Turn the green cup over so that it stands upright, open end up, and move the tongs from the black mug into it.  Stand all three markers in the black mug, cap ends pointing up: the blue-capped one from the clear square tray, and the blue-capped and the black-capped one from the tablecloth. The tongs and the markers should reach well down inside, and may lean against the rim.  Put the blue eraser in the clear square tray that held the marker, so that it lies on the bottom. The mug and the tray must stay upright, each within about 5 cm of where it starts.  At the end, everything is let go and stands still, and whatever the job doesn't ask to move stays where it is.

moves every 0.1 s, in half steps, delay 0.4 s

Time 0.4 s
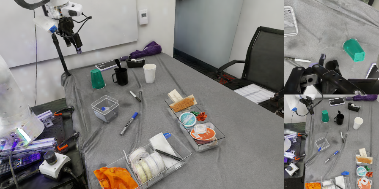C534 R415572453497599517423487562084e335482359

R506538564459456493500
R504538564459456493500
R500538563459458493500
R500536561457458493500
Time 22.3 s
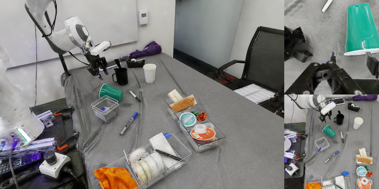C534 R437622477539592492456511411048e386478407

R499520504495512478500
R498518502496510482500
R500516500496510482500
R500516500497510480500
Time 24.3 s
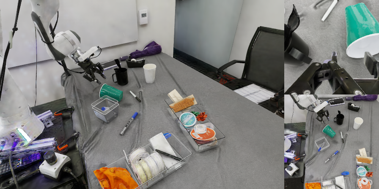C534 R435629480562577481452518414048e392485420

R524540487
R534562481498504500500
R534566485
R531564492
R524552501
R521542505
R513528508
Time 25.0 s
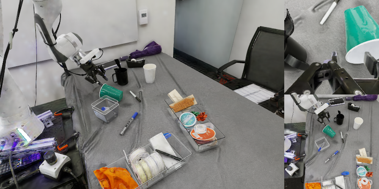C534 R439634476563575480451518415048e394487421

R507518509
R503512510502500504460
R501508508502500504460
R501508506502500502460
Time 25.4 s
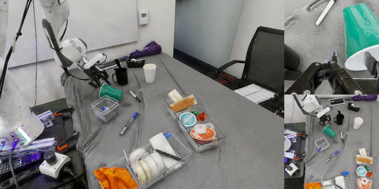C534 R442640475562575479450517415048e399491424

R501508504502500502463
R498506502502500502471
R498504502501500504480
R498502502500500502488
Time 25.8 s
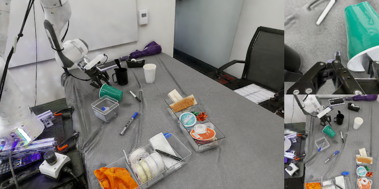C534 R443640476562576479450518415029e400492424

R498502500500500502491
R496502501500500502492
R496502501500500502492
R496502501
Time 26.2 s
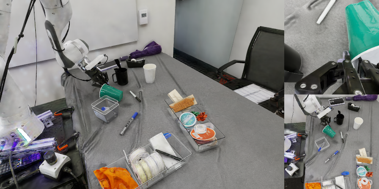C534 R443641476562576479450518415009e400492425

R496502501
R496502501
R496502501
R496490501
R496478501501500504492
R496450499506502517492
R497424494512504529492
R502406488517506536492
R507396475519506538492
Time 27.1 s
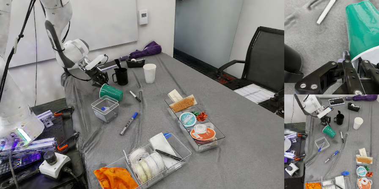C534 R443641476562576480450518416009e400491423

R504402465519506538492
R499414462519506538492
R493430463517504538492
R489444465517504540492
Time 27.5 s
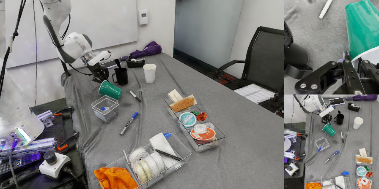C534 R443633479545588486444516419009e398486416

R487458465517504540492
R488466467517504540492
R488476469518504542492
R486484472520502542492
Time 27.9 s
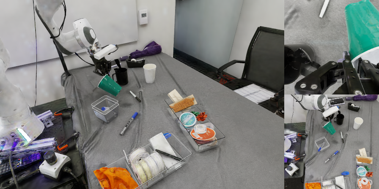C534 R444623478523597497437512423009e393480406

R485492474518502544492
R483494476518502546492
R480496486518502548492
R481500496521500552492
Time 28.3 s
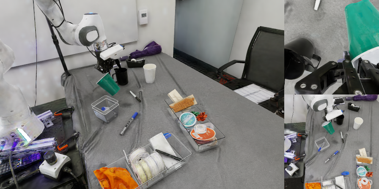C534 R445620476501600509432507427009e391478401

R480502503523500553492
R481504507525502555492e576532478
R481504509528502557492e582538477
R481502511528502557492
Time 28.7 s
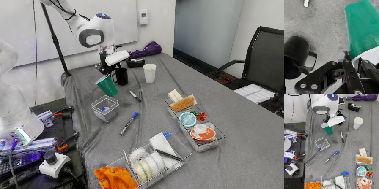C534 R445620471479596520429499430009e396480397

R483498510525500549492
R485496512521500540492
R483492512516498528492
R481490512511496519492
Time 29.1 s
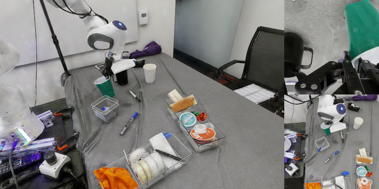C534 R445621470460587530428490432009e404483394

R477486513506496513492
R477484511505496509492
R477482507503496510492
R477482507503494508492
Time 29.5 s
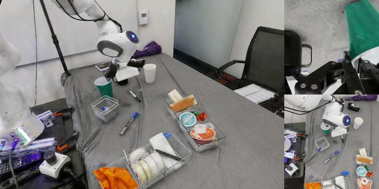C534 R446623471450578537428486432009e412488391

R480486505503496506492
R486490502
R492496499
R497498494
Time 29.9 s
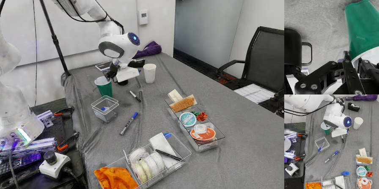C534 R444621472447576538429485431009e413489391

R499498494
R499498494
R499500496
R498502496
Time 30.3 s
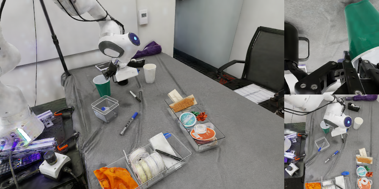C534 R443621473446575538430485431009e412488391

R496502497
R496504497
R496502499
R498502498
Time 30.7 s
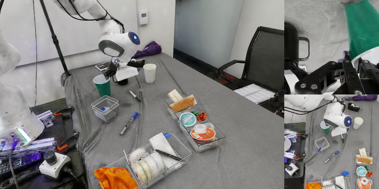C534 R443620472446575538430485431009e412488391

hold
hold
hold
hold
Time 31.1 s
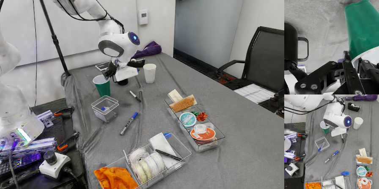C534 R443620472446575538430484431009e412488392

R502508502498500500492
R502514504
R505522505494500503492
R505530507493500505492
R507536509493500505492
R509538511491500505492
R514532512492500503528
R516526512494500503528
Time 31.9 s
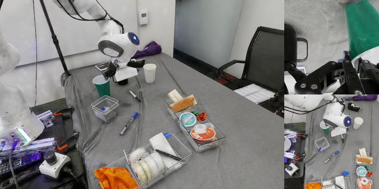C534 R442621472446575537430484431009e412488392

R517520510494502503527
R517516508494502501519
R517516506494500501510
R515516508
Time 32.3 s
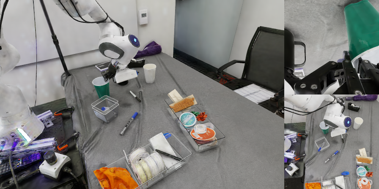C534 R441624472444575536430482431021e414490393

R511514509
R507512507
R504508503
hold
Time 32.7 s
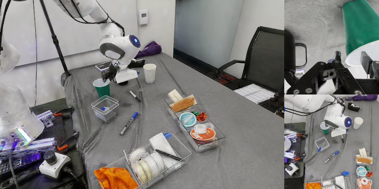C534 R443624472445576535430481431036e415491393

hold
R500496498
R498494498
R503486494
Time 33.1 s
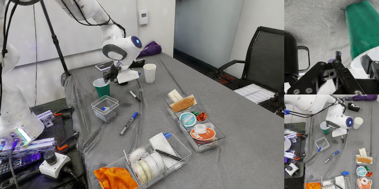C534 R443626473444575534430479431036e417492393

R509476491
R522446483499498496500
R533420474
R527404474500488484500
R518398482498480472500
R501402496499472464500
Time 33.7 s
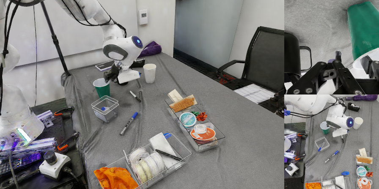C534 R445625474445576535430480431036e416492393

R489408506499468460500
R481420512498466456500
R482432514498466454500
R485444522498466452500
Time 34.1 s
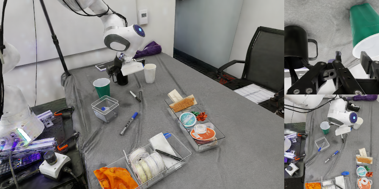C534 R452611474453582531433489426036e407485394

R489452528498466452500
R492462533498466452505
R495468539498466454505
R498480545498468454505
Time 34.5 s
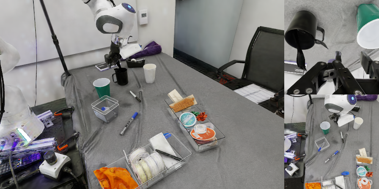C534 R452601479465590525443501418036e397480396

R500488550498468454500
R501498552498468456500
R500506550499472460500
R498510534500480470500
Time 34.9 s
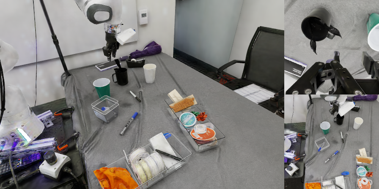C534 R452594488484596521458512410041e388477399

R498516531501484476500
R499520524499486480500
R501522524500488482500
R499522522500490486500
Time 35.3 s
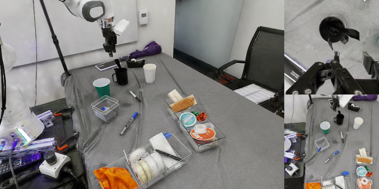C534 R453593497502598519476519405041e386477401

R498520518500492488500
R499518508501494492500
R499516508501496494500
R499516508501496492500
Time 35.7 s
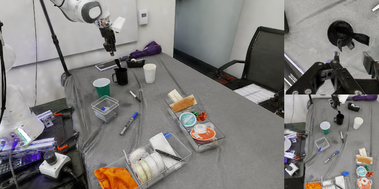C534 R454593502512597519485521403041e386477402

R499518510501494492500
R497518508501494492500
R497516504
R498514498
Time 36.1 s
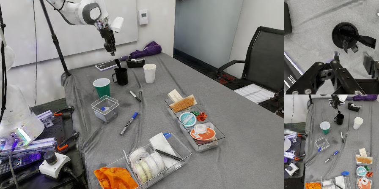C534 R454594504516597520490522403041e388478403

R497512494
R497510494
R497510494
R497510494
